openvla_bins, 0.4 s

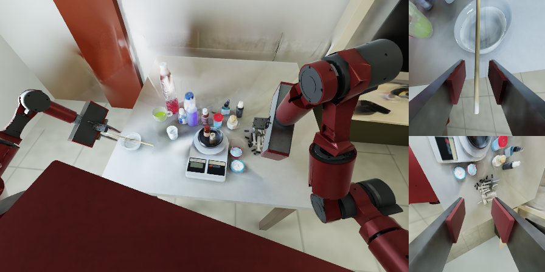R 181 -4 544, 10 24 97, 25 -94 21, 36. L -373 -3 812, 56 38 74, -25 93 -28, 30. Base. Head 20 54. Camera 711, 1 -58 -82

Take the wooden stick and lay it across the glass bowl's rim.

128 128 128 128 128 128 94 120 122 117 129 129 128 83 128 128 128 128 128
